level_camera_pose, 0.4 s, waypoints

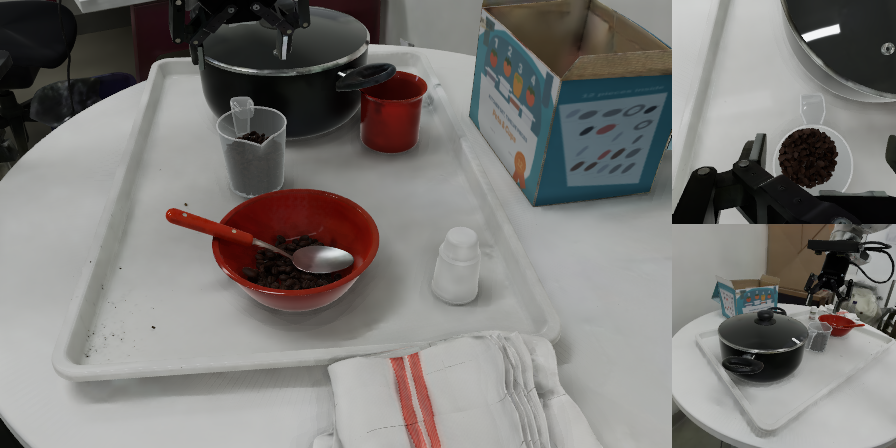R -108 291 670, -11 93 35, 95 0 30, 88. Camera 442, 0 62 79, 100 0 0
R473573417489593535595500530088

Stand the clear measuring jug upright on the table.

R473578420488593535595500531048
